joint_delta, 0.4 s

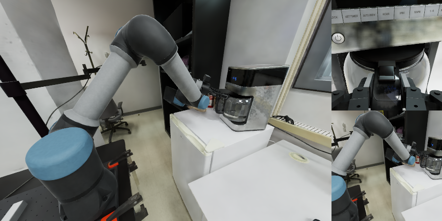R joints -165 -45 93 -196 -136 24, 747 151 197, 75 -55 -37, -59 -81 0, 28. Camera 162 -291 416, 35 84 -42, 91 -41 -7

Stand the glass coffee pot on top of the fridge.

R515483536489488512473
